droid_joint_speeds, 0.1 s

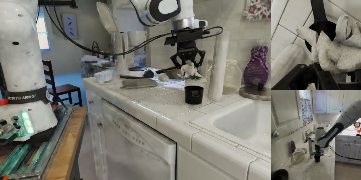R joints 19 14 -11 -127 1 152 -48, 592 76 116, 18 -2 -98, -82 54 -16, 34. Camera 264 -629 282, 13 95 -28, 99 -15 -4

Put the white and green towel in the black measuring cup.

[-0.04, 0.07, 0.02, 0.01, 0.02, 0.08, -0.02, 1.00]
